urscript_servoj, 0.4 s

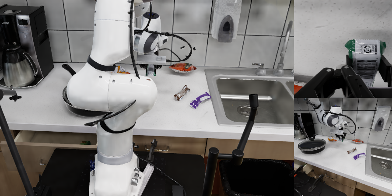R joints -2 24 -4 -124 18 168 -24, 644 -79 277, 35 0 -94, 0 100 0, 40. Camera -715 -143 950, 85 5 -52, 7 -100 1
servoj([-0.0344, 0.4103, -0.0690, -2.1728, 0.3060, 2.9319, -0.4242])
rq_move(137)

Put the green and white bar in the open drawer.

servoj([0.0008, 0.3670, -0.1086, -2.2066, 0.2638, 2.8911, -0.3633])
rq_move(255)
